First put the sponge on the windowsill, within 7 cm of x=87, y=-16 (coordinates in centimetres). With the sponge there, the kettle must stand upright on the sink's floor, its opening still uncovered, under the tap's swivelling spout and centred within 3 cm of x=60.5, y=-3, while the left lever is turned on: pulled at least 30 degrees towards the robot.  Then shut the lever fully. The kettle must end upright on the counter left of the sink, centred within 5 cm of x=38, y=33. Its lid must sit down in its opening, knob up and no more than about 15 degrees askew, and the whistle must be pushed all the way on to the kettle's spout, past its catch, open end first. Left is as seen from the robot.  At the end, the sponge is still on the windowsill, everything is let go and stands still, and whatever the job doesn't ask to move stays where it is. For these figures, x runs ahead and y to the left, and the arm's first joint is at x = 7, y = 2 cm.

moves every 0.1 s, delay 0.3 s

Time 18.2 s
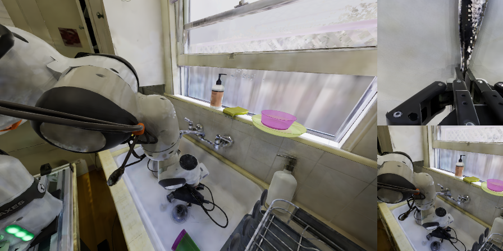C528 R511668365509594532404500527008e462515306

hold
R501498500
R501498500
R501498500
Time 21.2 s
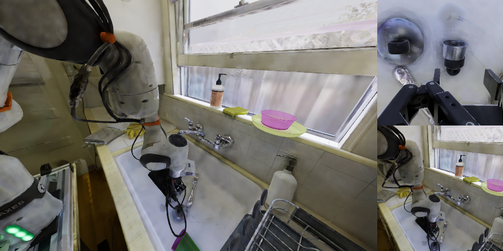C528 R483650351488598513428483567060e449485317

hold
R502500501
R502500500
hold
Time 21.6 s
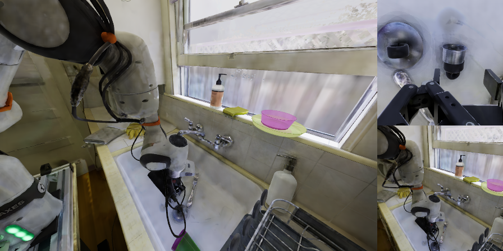C528 R482650351487599512428483567060e448485318

hold
hold
hold
R500513501
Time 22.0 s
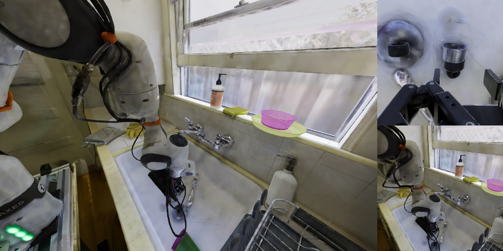C528 R483650351487599512428483567060e449486318

R499525501
R499536502
R499545503500501500500
R501548505
R502548506
R504536506500500496500
R505523505500500496500
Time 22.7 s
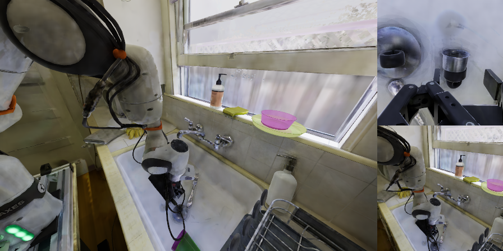C528 R481659351484598511429481568060e452492319

R506510503500500496500
R507502502501500496500
R507499501501500496460
R505500501501500497460
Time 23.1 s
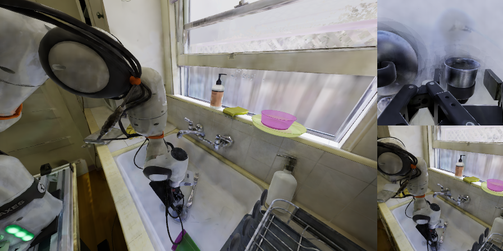C528 R480667352484598511429481568060e455500321

R504500500500500497460
R504500500500500497460
R503500500500500497461
R502500500500500497461
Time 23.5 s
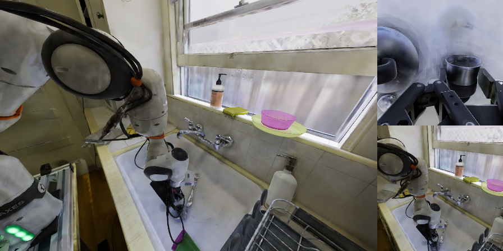C528 R481667353485598511429481568039e455500321

R500501500500500498461
R498501500
R495489499500496499490
R493476498500493499490
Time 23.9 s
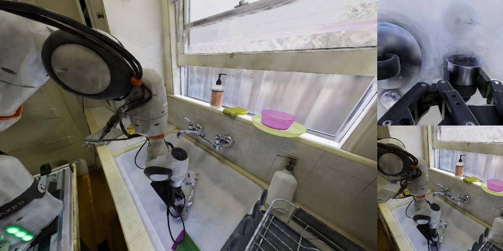C528 R482667353487598512429483568039e455500321

R487472495499482499490
R482470493499473499490
R478476489499465499490
R475484486498461500490
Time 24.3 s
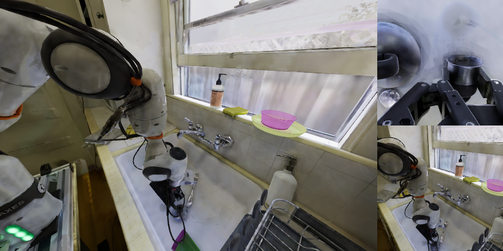C528 R481665353488599511425484564039e455499321

R477489483498459501490
R479492482498458501490
R483493482499457502490
R487493481499457502490
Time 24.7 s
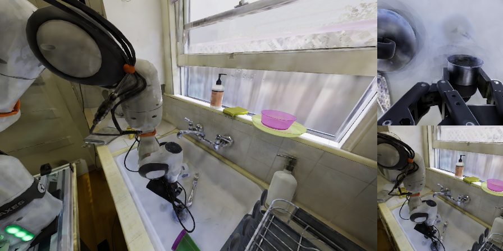C528 R474662351486599505405486529039e452494322

R490498481499461503490
R492503482498465503490
R494508485498474503490
R496513489498482503490
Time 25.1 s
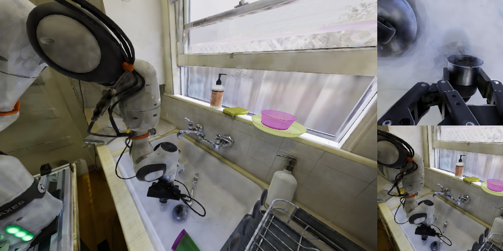C528 R471663347486599500401486494039e452494323

R498512493498489503490
R501509495498493502490
R504505496499495502490
R506503497499496501490
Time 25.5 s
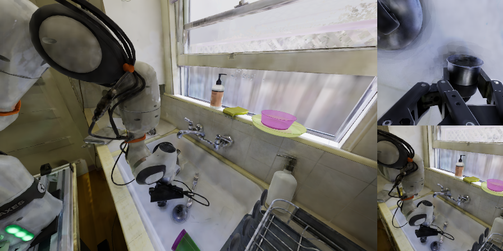C528 R468665344485599497404484476039e452495324

R506502497499496501490
R505502497499497501490
R504502497499497501490
R502501497
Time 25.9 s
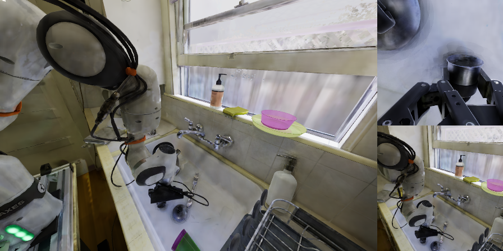C528 R468666344485599496405484473039e452496325

hold
hold
hold
hold
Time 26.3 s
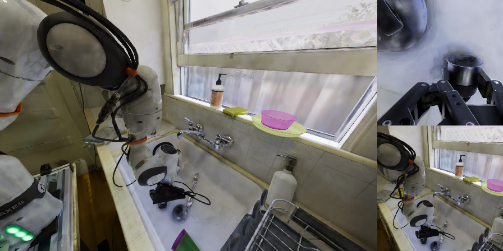C528 R469667343484599495406483471039e453497325

hold
R499500500500501501517
R499500500500501501517
R500500501500501500517
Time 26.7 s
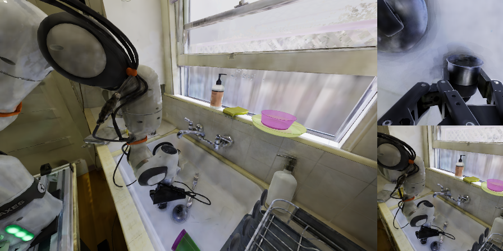C528 R469667343484599495406483471039e453497325

R500500501500501500510
hold
hold
R501484503500502499500
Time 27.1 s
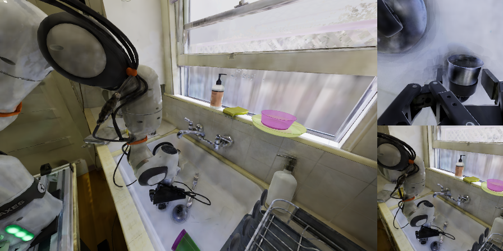C528 R469667343484598494406483471056e453497325

R502469506500504498500
R503451514499510492500
R500437521497517487500
R494435528497523482500
R490439532498526478500
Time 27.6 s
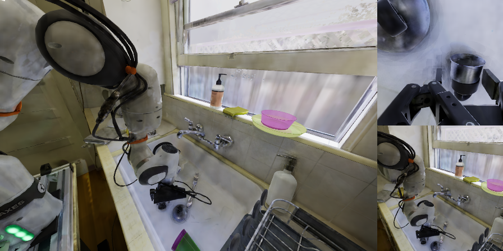C528 R472662345487599495404486476056e448492328

R485445535501528476500
R483448535503529476500
R481445538508531477495
R480440542512533478495
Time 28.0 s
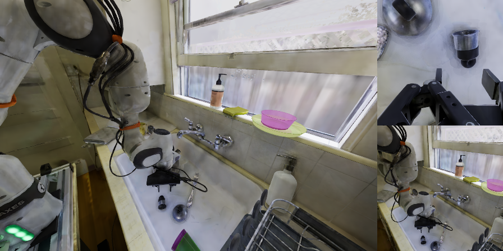C528 R471647356505600493400505500056e432481341

R477434545517534481500
R475429547520534483500
R474430545521532486500
R474433543522530488500
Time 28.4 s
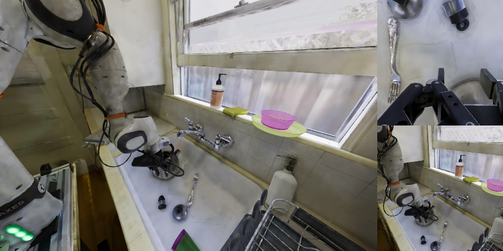C528 R466633370525597498409525533050e408474352

R476439540521528490500
R478445536520526492500
R480450536520526494495
R481455537520526496495
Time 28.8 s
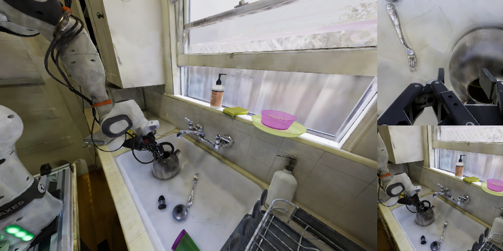C528 R460614386539592508427526563050e385467351

R490471537519524497500
R501486538517521497500
R509497524510515497500
R514500512505510497500
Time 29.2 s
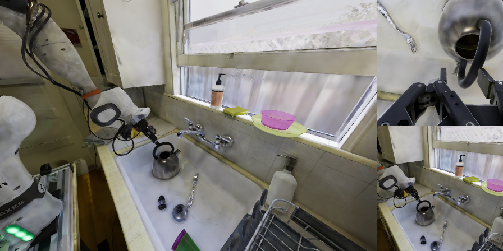C528 R453602398545588516445513583045e371465348

R511502504502506498500
R507502501501504499500
R504502500
R503501501
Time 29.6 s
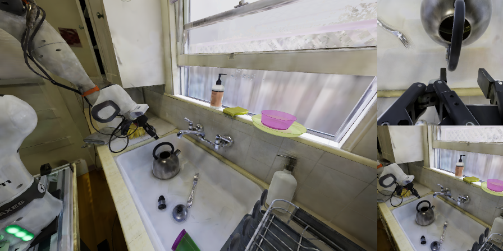C528 R455601403548586517452509588045e367467349

R502501501
hold
hold
hold
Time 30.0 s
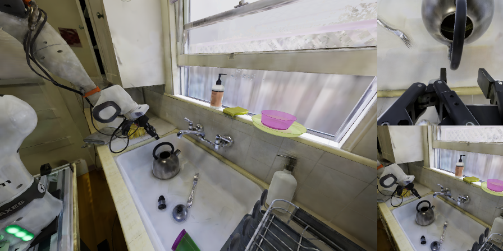C528 R456602403549586517455508589045e366468350

hold
hold
hold
hold
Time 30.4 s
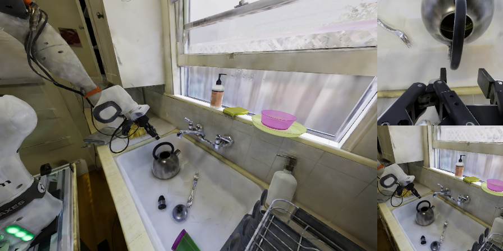C528 R456602403548586517455508589045e368469352

R507511502
R513522504
R521530506
R528533507
R530533509500499497500
R528533510500499496500
R519523510501498496500
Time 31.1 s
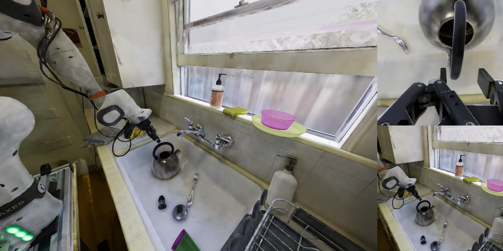C528 R459610404546587516456507589045e375472356

R511513509501498496500
R504502507501498497500
R500495506501498497500
R499492506502497497460
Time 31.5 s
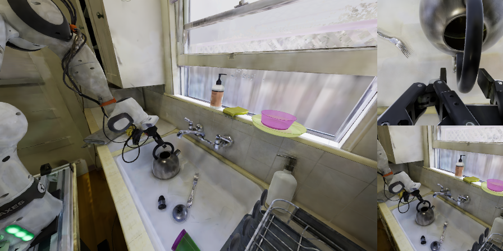C528 R465620405547587514457509590045e384477362

R499492504501498497460
R499493503501498497460
R499493502501498498468
R500493502501498498477
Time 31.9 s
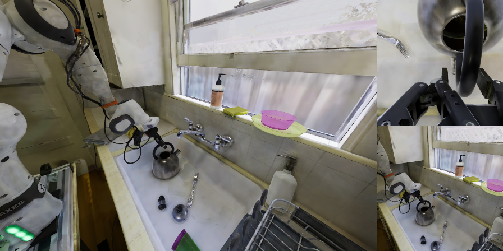C528 R465620406547587515456508590032e385479363

R500493501501498498482
R501493501501498498482
R501493500501499498482
R502483498501501498490
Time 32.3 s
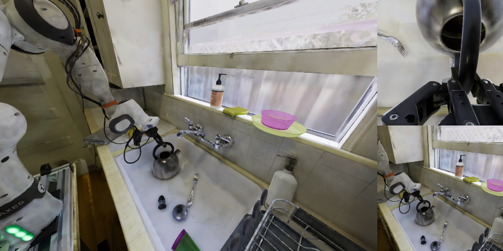C528 R465620406547587515456508589018e385479363

R503472497501502498490
R506465489501506496490
R507463481501509495490
R509473469501514493490
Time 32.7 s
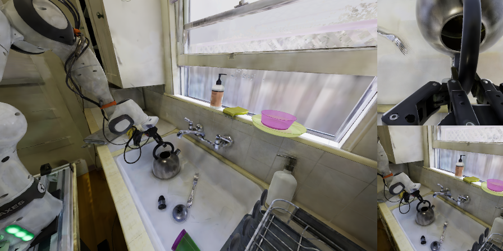C528 R466618406550585516455510589018e382478363

R512482461502518490490
R520493453502521489490
R530500448502523487490
R541501450501522494490
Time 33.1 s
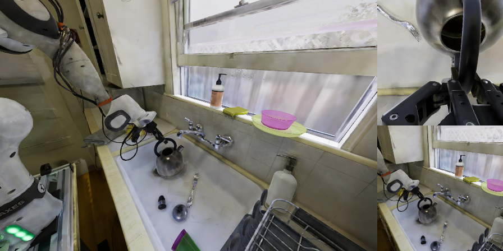C528 R469608399558580512466511594018e372479362

R549499454501520501490
R549499464502516511490
R547500475503513518490
R534505490503507517490
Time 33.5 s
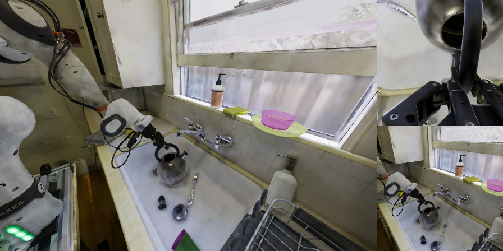C528 R477609384565576499488512599019e368483364

R521509501504503513490
R508512509503499509490
R499517512502498507490
R496518513501497505490
